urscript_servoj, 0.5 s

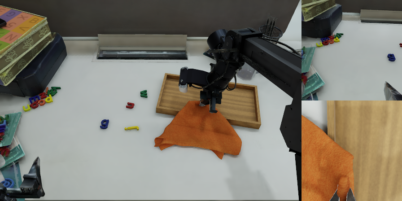R joints 13 131 117 -63 -11 -67, 476 -161 63, 15 24 -96, 98 -17 11, 9. L joints -1 4 1 -7 -1 -1, 242 292 125, 98 -3 -21, -3 -100 3, 88. Camera -32 0 619, 68 -1 -73, -1 -100 0
servoj([0.2291, 2.2797, 2.0368, -1.1021, -0.1991, -1.1747]) # right
rq_move(229) # right
servoj([-0.0191, 0.0751, 0.0169, -0.1229, -0.0254, -0.0177]) # left
rq_move(0) # left

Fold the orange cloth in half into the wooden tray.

servoj([0.1567, 2.4192, 2.2384, -0.9043, -0.1165, -1.2833]) # right
rq_move(255) # right
